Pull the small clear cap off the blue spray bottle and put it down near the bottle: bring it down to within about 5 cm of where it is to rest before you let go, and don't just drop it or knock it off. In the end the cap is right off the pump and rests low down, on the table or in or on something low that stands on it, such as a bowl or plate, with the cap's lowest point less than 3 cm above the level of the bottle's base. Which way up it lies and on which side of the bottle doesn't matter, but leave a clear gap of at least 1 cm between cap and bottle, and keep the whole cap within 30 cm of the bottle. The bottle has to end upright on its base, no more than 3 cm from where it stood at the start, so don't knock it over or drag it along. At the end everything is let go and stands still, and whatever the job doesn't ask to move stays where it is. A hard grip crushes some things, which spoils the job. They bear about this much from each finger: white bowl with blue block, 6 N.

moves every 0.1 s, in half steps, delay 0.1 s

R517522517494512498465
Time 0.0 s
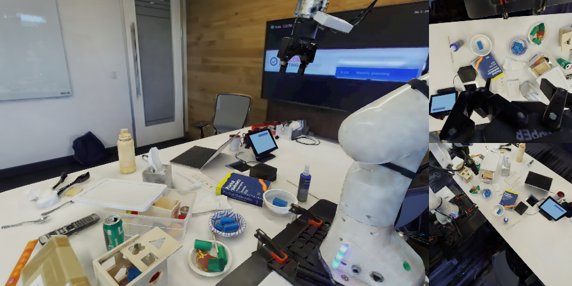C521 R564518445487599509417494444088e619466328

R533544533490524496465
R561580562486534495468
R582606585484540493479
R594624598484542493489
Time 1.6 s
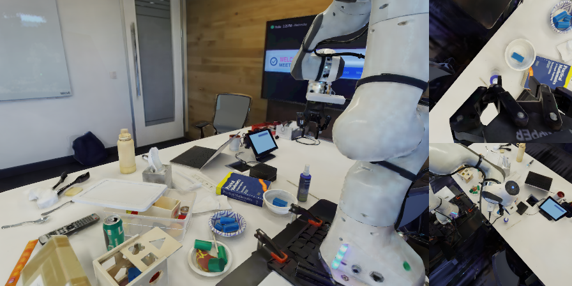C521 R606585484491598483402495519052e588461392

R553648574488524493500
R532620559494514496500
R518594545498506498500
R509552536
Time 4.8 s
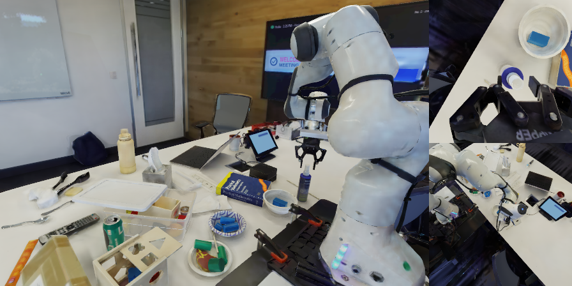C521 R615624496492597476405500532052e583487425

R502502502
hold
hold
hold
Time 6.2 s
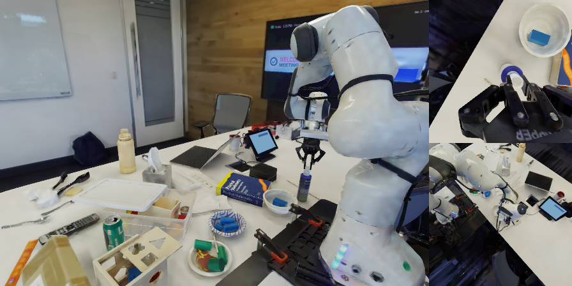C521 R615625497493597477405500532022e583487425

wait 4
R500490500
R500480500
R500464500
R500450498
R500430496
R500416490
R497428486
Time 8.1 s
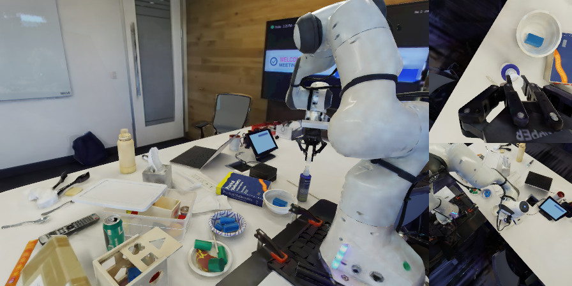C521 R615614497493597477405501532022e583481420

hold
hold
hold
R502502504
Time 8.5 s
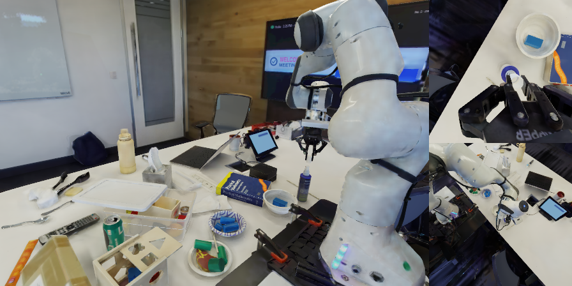C521 R615613496493597477405501533022e583481420

R502502504
R502502504
R502502504
R502502504
R502502504
R502502504
R523502523
R544502540
R579514571
R608528592
R618560603
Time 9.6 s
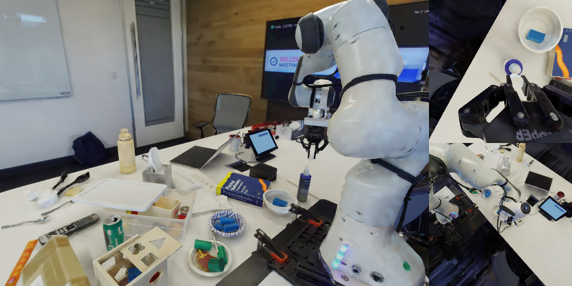C521 R621611501493597478406501534022e585483422

R617590607498494504490
R596628600498494504490
R576652591498494506490
R551674576498494506490
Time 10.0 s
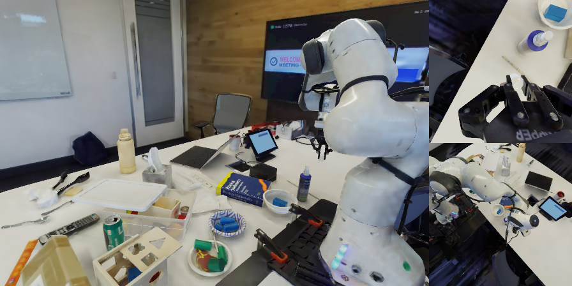C521 R638620512494597478406502535022e594498431

R535682565498494506490
R516674551498494506490
R506662542500496506490
R497638532502496506490
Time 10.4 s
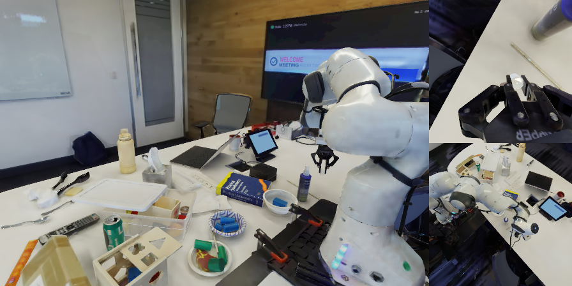C521 R645643518495597476406503533022e601520438

R493616528502498506490
R493590526502500506490
R493572524504502506490
R493554518504502508490
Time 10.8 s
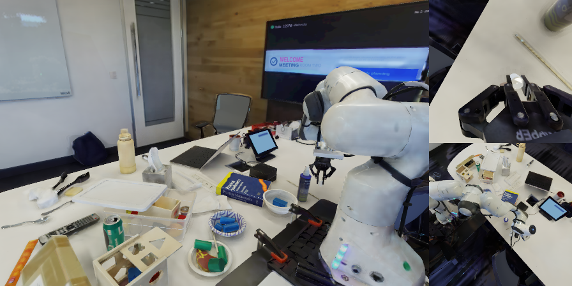C521 R646658520496597476405504531022e605534440

R491542514502502508490
R489530512502502508490
R488524510502502508490
R486520509502502508490
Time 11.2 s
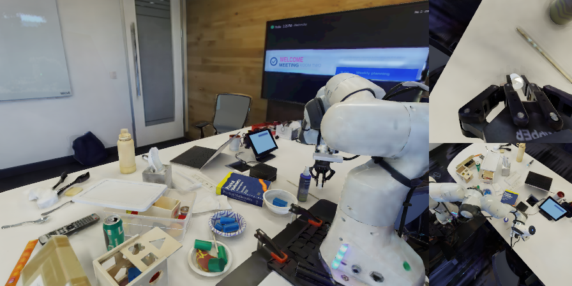C521 R646662521496597476405503531022e606540439

R486518505500502508490
R486518505500502508490
R486518503500502508490
R490518504
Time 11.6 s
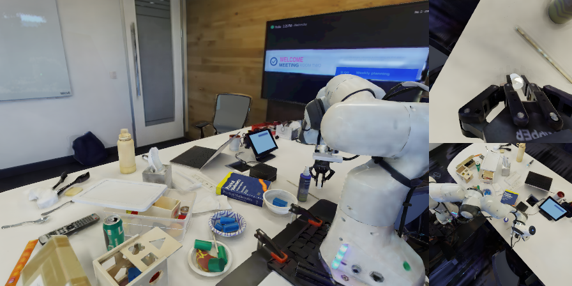C521 R646662521494597476405502532022e607541439

R494514502
R496506504
R498500502
R498496502
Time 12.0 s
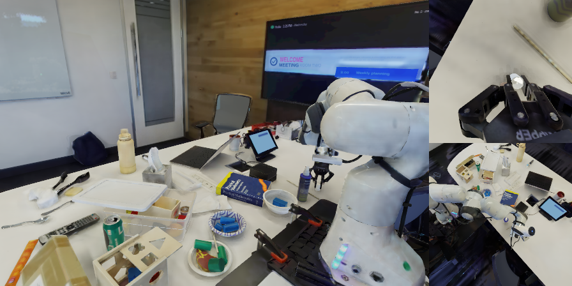C521 R645665522492597477405500533022e608544439

R500496500
hold
hold
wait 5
R500498498500500500524
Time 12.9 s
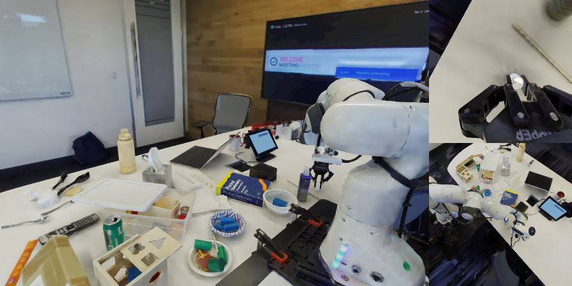C521 R645664522492597477405500532022e608544439

R500498498500500500524
R500498498500500500524
R500498498500500500515
R500488498500500500505
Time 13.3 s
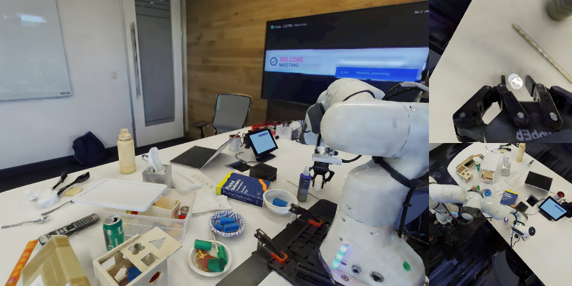C521 R645664522492597477405500532044e608544439

R500478498
R500448498
R498420498
R496380496
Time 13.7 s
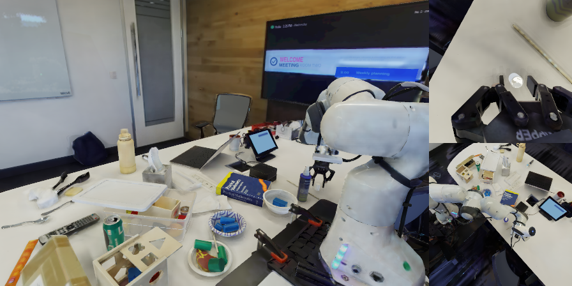C521 R645662523492597478405499533046e608541439

R494350492
R491330486
R489322480
R491338476
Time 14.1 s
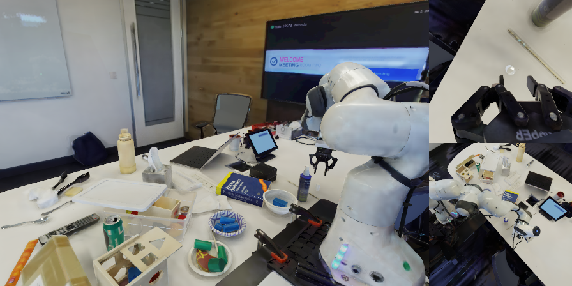C521 R646643525491597479406498533046e606528439

R493356472494498496500
R495406472494498496500
R495450474496498496500
R497484478496498496500
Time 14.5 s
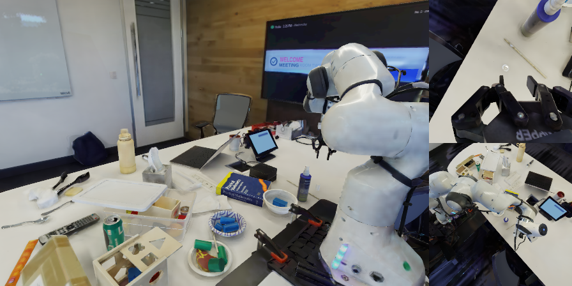C521 R645623525490597479406497533046e604514437

R501500480496498494500
R503500486498498494500
R504496492498496494500
R504492498500498494500
